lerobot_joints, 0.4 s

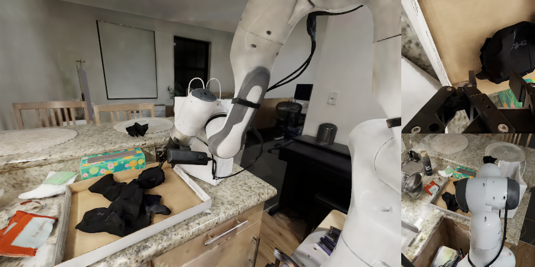R joints 37 14 -27 -139 -53 189 82, 563 182 80, 52 12 -85, 16 96 23, 46. Camera 21 425 401, 76 -57 -30, -59 -81 4
{"j1.pos": 37.2, "j2.pos": 13.7, "j3.pos": -27.5, "j4.pos": -139.4, "j5.pos": -53.4, "j6.pos": 188.6, "j7.pos": 82.1, "grip.pos": 53}

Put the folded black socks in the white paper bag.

{"j1.pos": 51.6, "j2.pos": 27.8, "j3.pos": -41.6, "j4.pos": -135.7, "j5.pos": -48.9, "j6.pos": 202.9, "j7.pos": 85.1, "grip.pos": 52}
